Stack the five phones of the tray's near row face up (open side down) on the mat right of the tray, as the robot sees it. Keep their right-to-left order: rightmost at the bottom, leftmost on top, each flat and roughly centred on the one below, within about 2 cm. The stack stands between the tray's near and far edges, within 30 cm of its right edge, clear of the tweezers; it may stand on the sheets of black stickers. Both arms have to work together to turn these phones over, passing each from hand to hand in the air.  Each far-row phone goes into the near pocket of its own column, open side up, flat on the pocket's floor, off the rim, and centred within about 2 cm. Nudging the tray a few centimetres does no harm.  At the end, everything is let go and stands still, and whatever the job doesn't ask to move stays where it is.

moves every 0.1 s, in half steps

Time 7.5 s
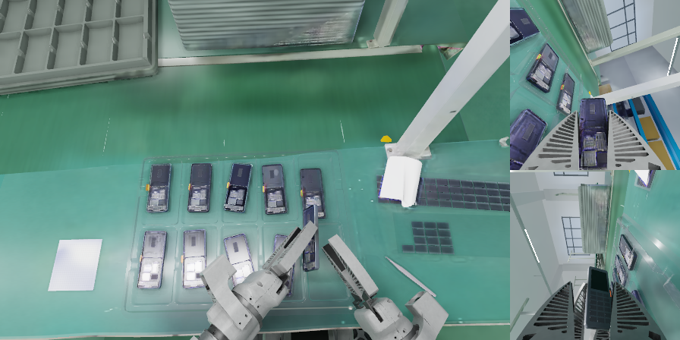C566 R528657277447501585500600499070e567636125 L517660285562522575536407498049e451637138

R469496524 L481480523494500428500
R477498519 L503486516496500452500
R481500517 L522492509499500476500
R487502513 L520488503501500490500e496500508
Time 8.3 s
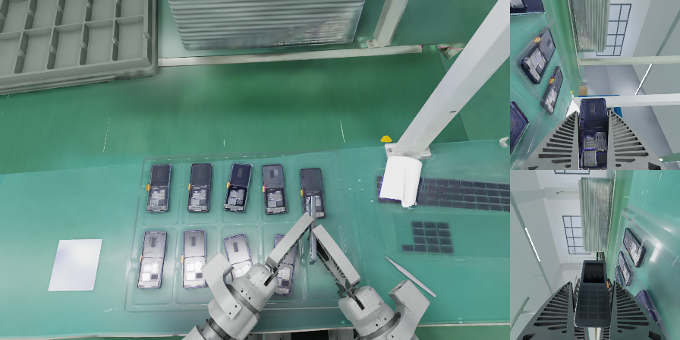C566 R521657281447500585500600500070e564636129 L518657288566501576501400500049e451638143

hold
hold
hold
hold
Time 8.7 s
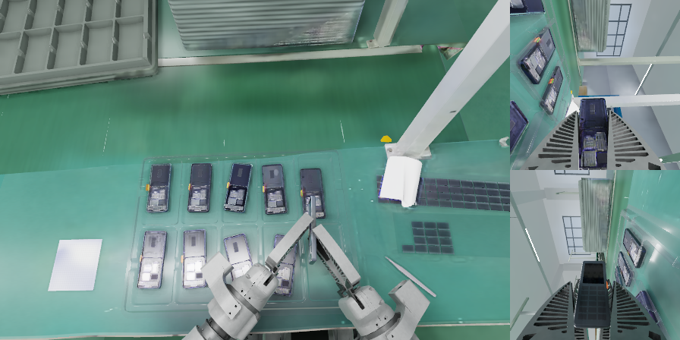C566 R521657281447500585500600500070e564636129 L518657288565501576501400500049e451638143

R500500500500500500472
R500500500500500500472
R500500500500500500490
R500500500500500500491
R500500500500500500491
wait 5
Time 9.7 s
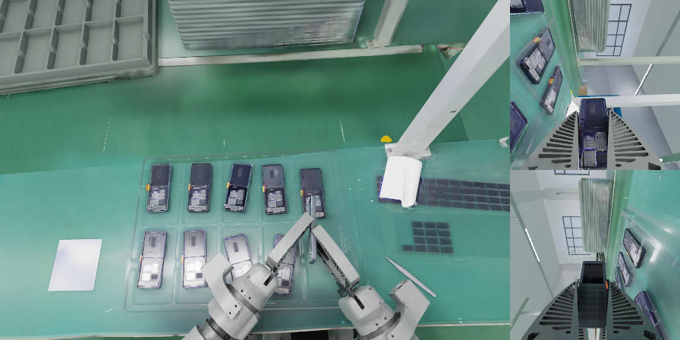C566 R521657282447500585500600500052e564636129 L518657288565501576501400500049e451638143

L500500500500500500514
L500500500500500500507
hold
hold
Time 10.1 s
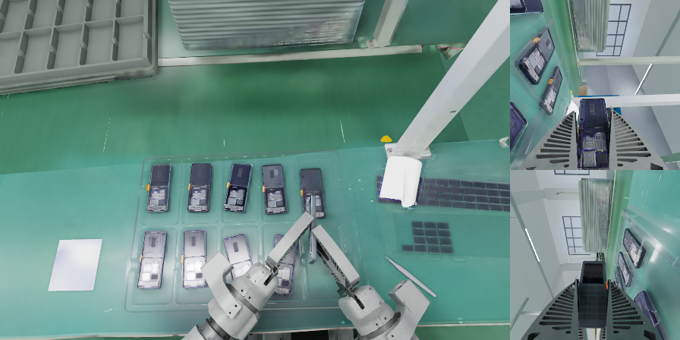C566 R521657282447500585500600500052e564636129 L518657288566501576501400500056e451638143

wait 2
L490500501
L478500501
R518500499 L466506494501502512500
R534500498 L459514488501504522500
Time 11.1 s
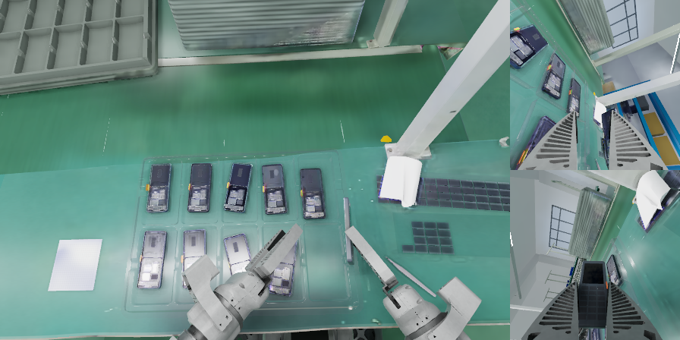C566 R543661282451521584538593499051e578637128 L509661283561529574547412496056e443636138

R604520493498496424490 L494522464506506568500
R602520493500496424490 L494522464504506568500
R602520493500494424490 L492520464503506566500
R604520495498494424490e561488511 L492520464505506566500
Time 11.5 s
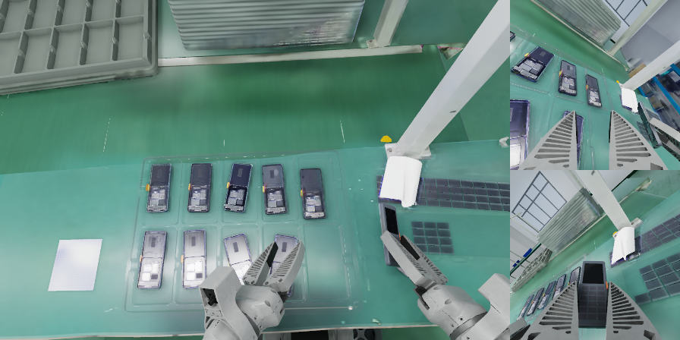C566 R565666281468546583581558499051e594634128 L508666276543553573583445491056e440635139

R604518497498496424490e555486513 L490520466506506568500
R602514499500496424490 L490518468506506568500
R592526499500496430490 L489514475505506562500e503508552
R584538500499496438490 L489516479505506558500e517510549
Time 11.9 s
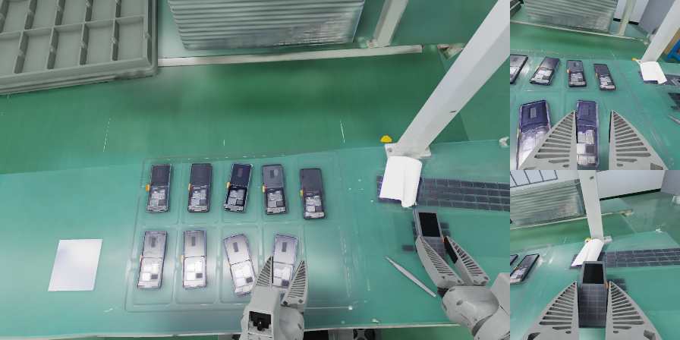C566 R586672280494557582600510500051e604631130 L508670269518565574598488486056e440636146

R546540500498496466490 L488520491504504538500
R516540501499498490490 L494526498501502516500
R502522502 L492522500500500506500
R500506498 L494508500e502500494
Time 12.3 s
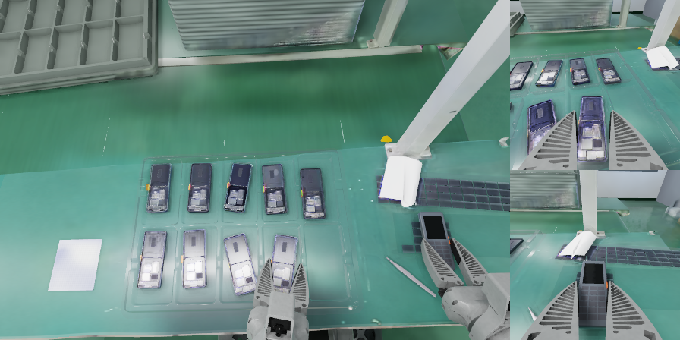C566 R590678281499558582600500501051e607630130 L507673269512565575599500484056e441637149

L496504500e508502492
L500506496
L498504496
L498504496
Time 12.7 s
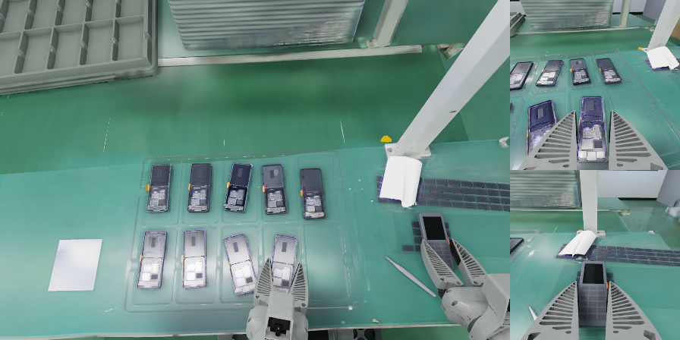C566 R590679280499558582600500501051e607630130 L507674269512565575599500485056e442637149

L498504498
hold
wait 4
R500502500 L503510520
R500506500 L504520540
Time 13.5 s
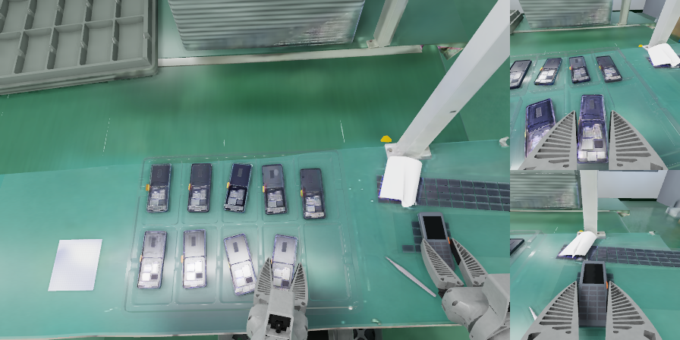C566 R590678280499557582600500502051e607630129 L507676270512566574599500484056e442637150

R500510500 L502516536
R498512498 L501510520
R498512498 L500510508e506502498
R498512498 L502512506e508502496
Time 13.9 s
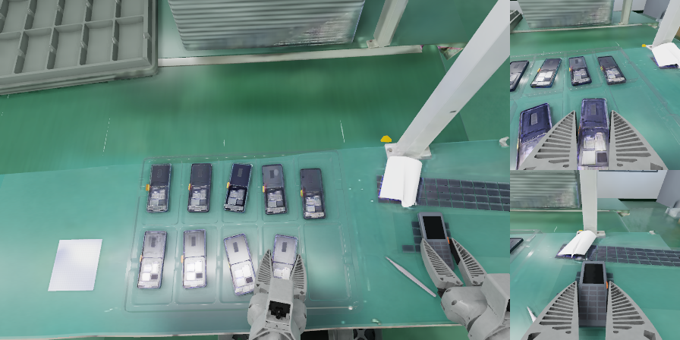C566 R590679281499557582600500502051e607630129 L506679274511566575599501484056e442637152

R498512498 L504514502
R498512498 L502512504
R498508498 L500508502
R498506498
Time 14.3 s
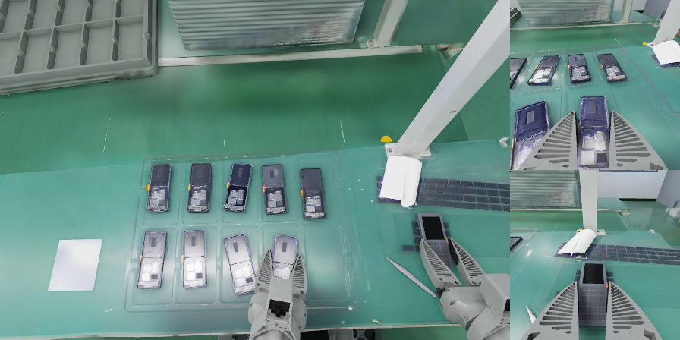C566 R590680281499557582600500502051e607630129 L507681274512566574599500484056e442637152

R496504498
R496504498
R498504498
hold
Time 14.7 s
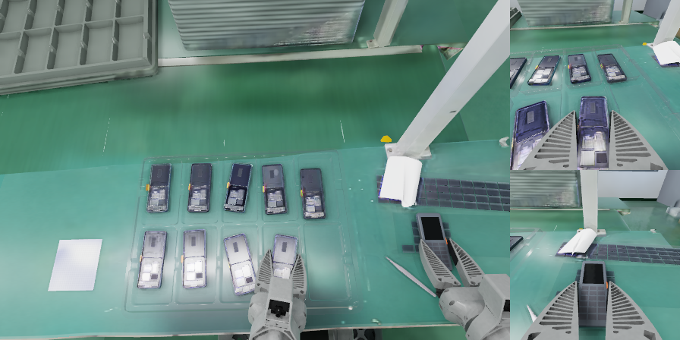C566 R590681281499557582600500502051e607630129 L507681274512566574599500484056e442637152

hold
R500502500500500500519 L500500500500500500486
R500502500500500500519 L500500500500500500486
R500500500500500500513 L502500500500500500492
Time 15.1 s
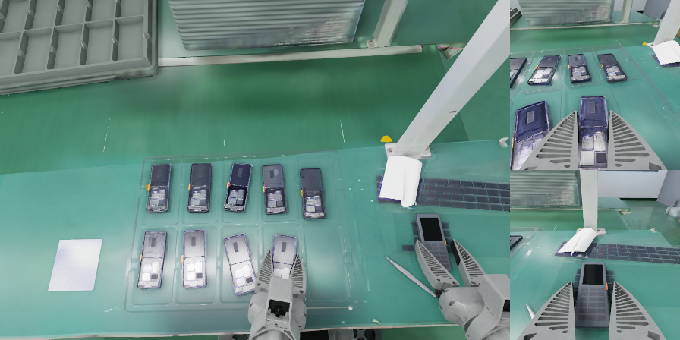C566 R590681280499557582600500502067e607630129 L507681274512566574599500484050e442637152

L502500500500500500492
L502498500500500500492
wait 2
R500488500
R500478500
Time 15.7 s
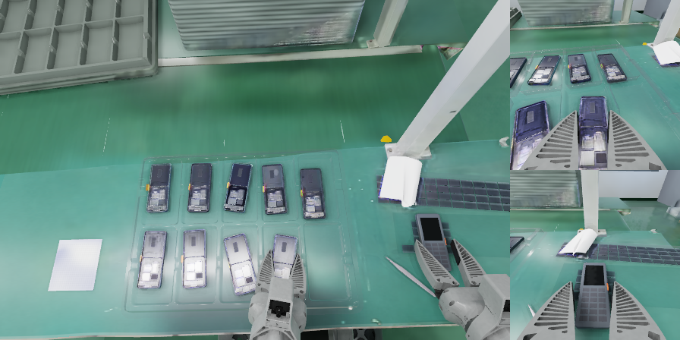C566 R590680280498557582600500502068e606630129 L507681274512566574599500484050e442637152

R490460499500502508500 L500486500
R478448497499502518500 L500470500
R448456495500502540500 L502440506499500490490
R424468494501502558500 L505418510499498480490
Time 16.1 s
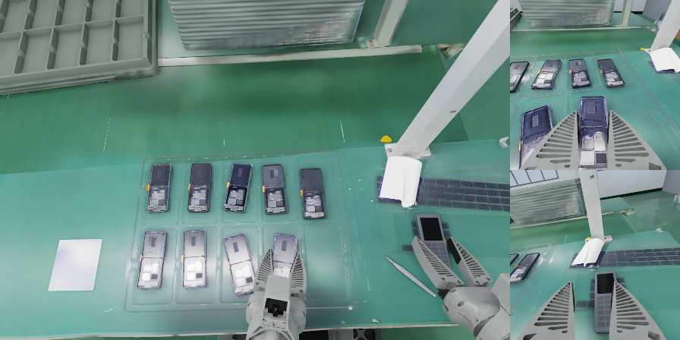C566 R584671280490557582599515501068e604631130 L507676274513566574599498484050e444638152

R413476490502502568500 L511434517498496454490
R417478490502504568500 L519460523494496428490
R417480490500504568500e427516484 L517474521492496420490
R417478492500504568500e425516488 L517482519490496420490e484492461
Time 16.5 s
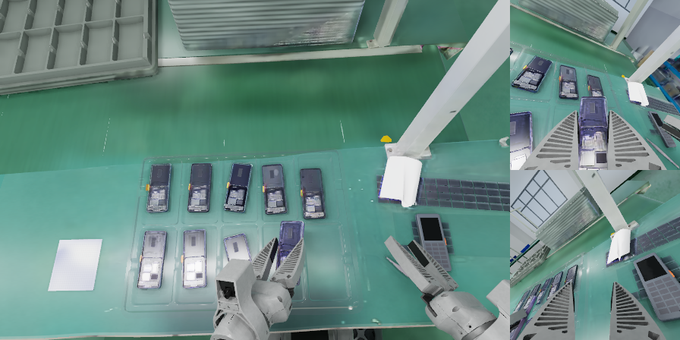C566 R563665278463542583576565501068e591634126 L510664279544555572585448488050e446638145

R415478492500504568500 L515482521490494422490e487494473
R417478492500504568500 L507484526492494424490
R417478490500504570500 L509484526492494422490
R417480492500506570500 L509484526490494420490
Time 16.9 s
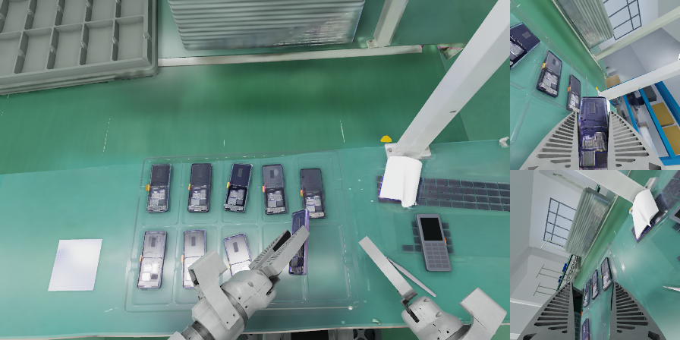C566 R545660276449519584535593500068e577636124 L513660283566527570543410495050e445637142

R414482498499504566500 L509480528490494424490
R410480503501504564500 L507478528492494428490
R423484520500504538500 L517484519496496452490
R436492533499502514500 L527494513497498476490
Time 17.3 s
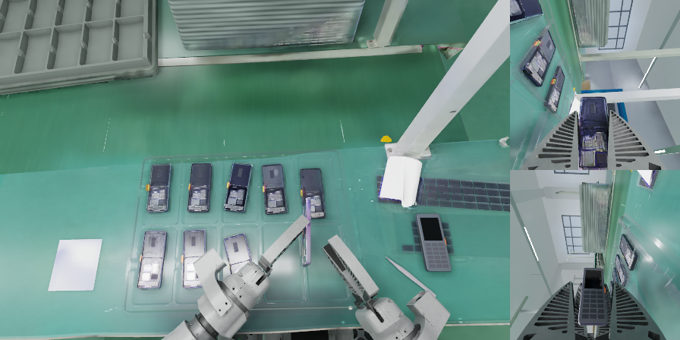C566 R527657277446501584501600499068e565636126 L517657287570503571504400501050e449638146

R456494532 L518492507499498490490
R471498524 L502494506
R489500513 L496496504
R498500506 L496496502
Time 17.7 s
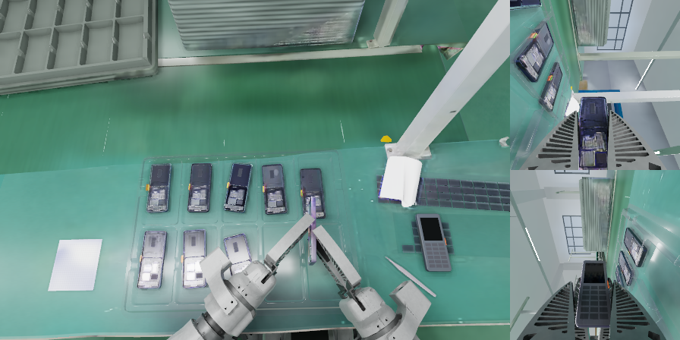C566 R521656281446500584500600500068e561636129 L518657288570501572501400501050e451639146

R502502504 L496496502
R502502504 L496496502
L498496502
hold
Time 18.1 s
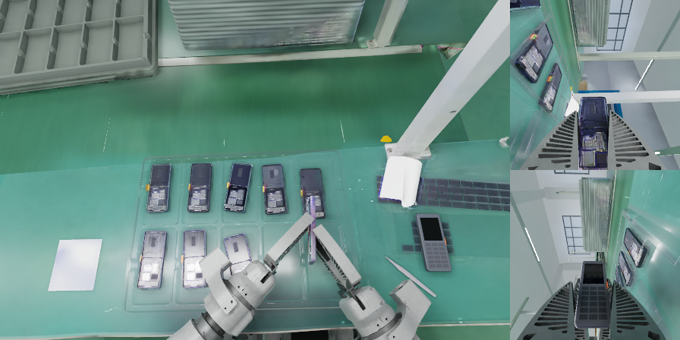C566 R521656281447501585500600500068e561636129 L518657288569501572501400501050e451639146

hold
hold
hold
R500500500500500500474
R500500500500500500474
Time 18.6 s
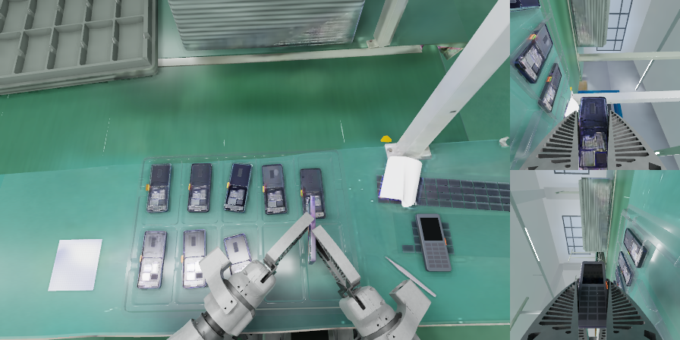C566 R521656281447501585500600500051e561636129 L518656288569501572501400501050e451639146

R500500500500500500490
R500500500500500500492
R500500500500500500492
R500500500500500500492
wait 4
L500500500500500500514
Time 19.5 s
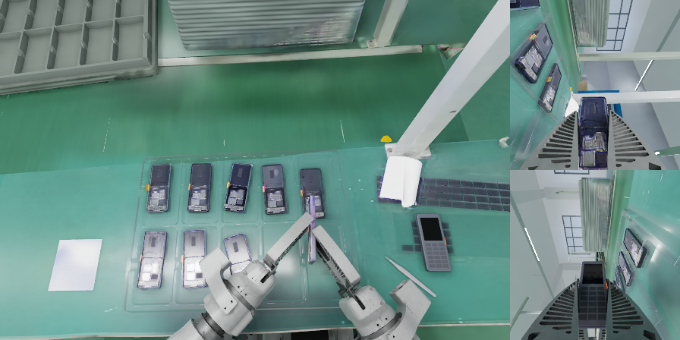C566 R521656281447501585500600500050e561636129 L518656288569501572501400501050e451639146

L500500500500500500506
hold
hold
hold
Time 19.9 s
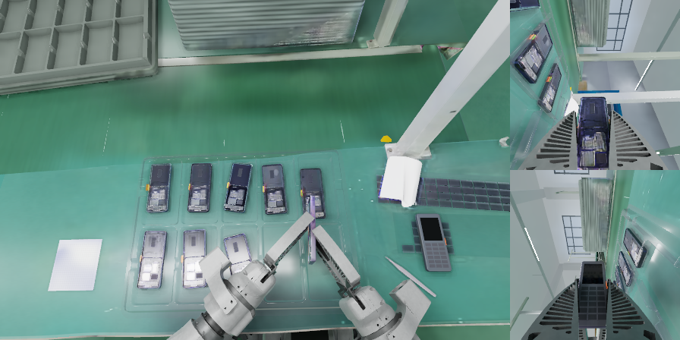C566 R521656281447501585501600499050e561636129 L518656288569501572501400500056e451639146

hold
L488500501
L476500501
R518500499 L460508496499500512500
R536500498 L447510491499498522500
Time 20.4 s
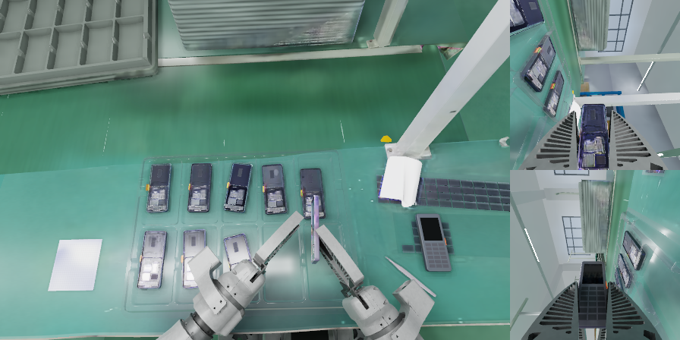C566 R524656282447501585501600499050e563636129 L511657288568504573506400501056e449638145

R564506497501498474490 L451516479498494544500
R586512494499496448490 L460526470495490562500
R600510493500496432490 L458524468493486566500
R596514491500496426490 L456522468493486566500
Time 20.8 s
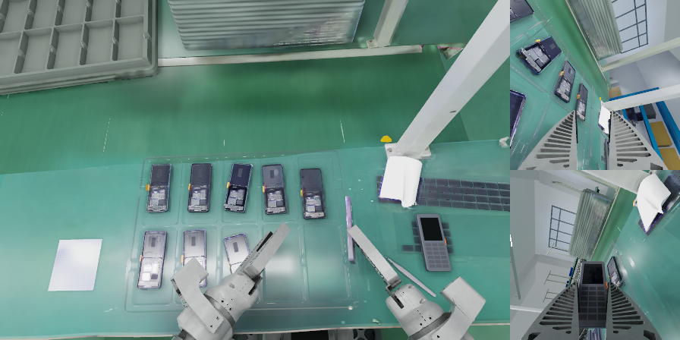C566 R544659282451521585538592499050e575637128 L503662283554534577547412506056e449637136

R596514491498494424490 L456520468495488566500e498490466
R598516491498494424490 L454518470495488566500e495492476
R598514493500494424490 L450520471496488568500
R598512495498494424490e565490515 L452516470495488566500
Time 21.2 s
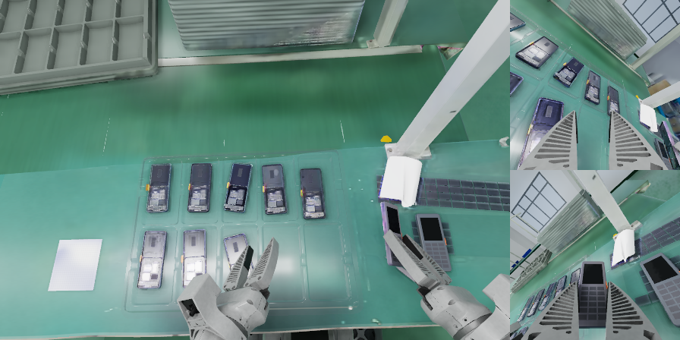C566 R566664281469546583581558499050e591635129 L494666276524557578582445515056e450636132

R598512495498494424490e561488517 L452516470495486566500
R598510497500494424490 L451516473495486566500
R588526495498494432490 L453516476497488562500
R580538496497496438490 L457516480497490558500e535508518
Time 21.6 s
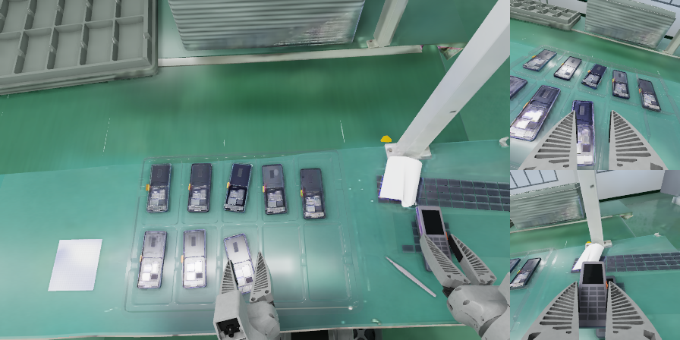C566 R584667281491556583599515500050e601633131 L486669271492563577596483523056e451637136

R544544496498496464490 L471526489498494536500e540504500
R510544497499498490490 L494534492497498512500
R496530496 L498524494
R494512494 L498510498
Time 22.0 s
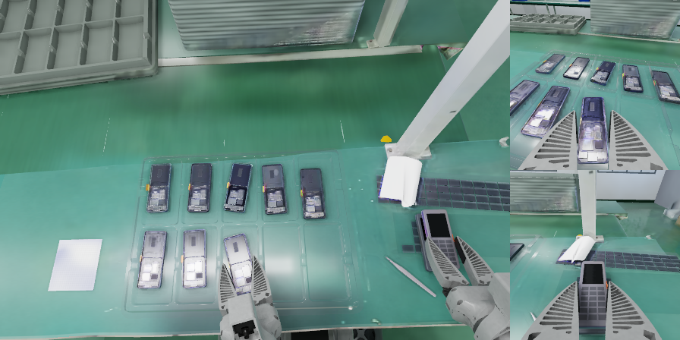C566 R591674281500557582600499500050e605631130 L483674269480562576597499526056e456637136

R496504496 L498504500
R494504496
R494504496
R496504496
R496504496
hold
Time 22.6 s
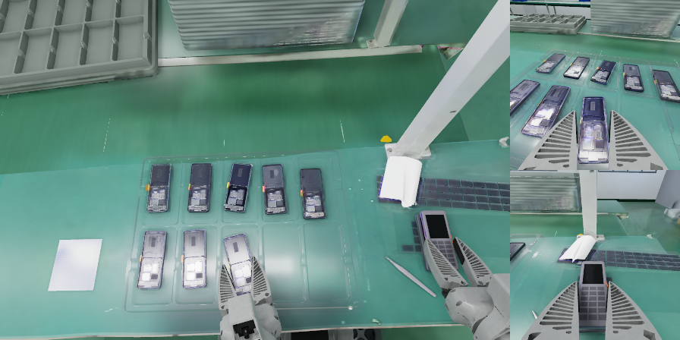C566 R590675280499557582600500501050e605631130 L483674269480562576597500526056e456637136

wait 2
R500502500 L495510518
R500506500 L490518539
R500510500 L494516530
R500510500 L501514514e532500490
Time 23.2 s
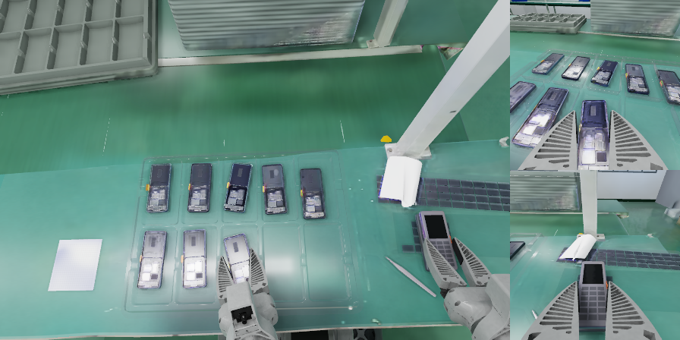C566 R590676280499557582600500501050e605631129 L481677274479561576597501526056e456638139

R500510500 L500514506e537498480
R500512500 L504522496
R500510498 L500520496
R500508498 L496516500
